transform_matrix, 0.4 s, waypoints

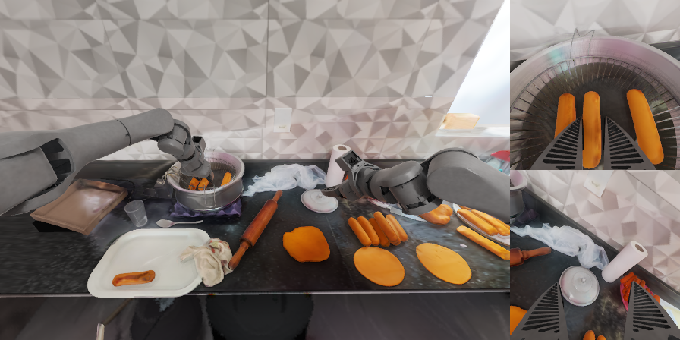R 629 -271 194, 82 -2 -57, 31 -82 47, 118. L 766 227 108, 55 -5 -83, -15 -99 -4, 35. Base. Camera 51 26 620, 84 -1 -54, -1 -100 0
right matrix: 0.479 0.311 0.821 0.629 0.567 -0.823 -0.019 -0.271 0.670 0.475 -0.571 0.194; gripper: 0.118
left matrix: 0.821 -0.152 0.550 0.766 -0.151 -0.987 -0.048 0.227 0.550 -0.043 -0.834 0.108; gripper: 0.035
base: 0.000 0.000 0.000

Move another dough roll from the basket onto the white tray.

right matrix: 0.478 0.313 0.821 0.629 0.568 -0.823 -0.017 -0.271 0.670 0.474 -0.571 0.194; gripper: 0.119
left matrix: 0.821 -0.152 0.550 0.767 -0.150 -0.987 -0.049 0.227 0.551 -0.043 -0.834 0.108; gripper: 0.026
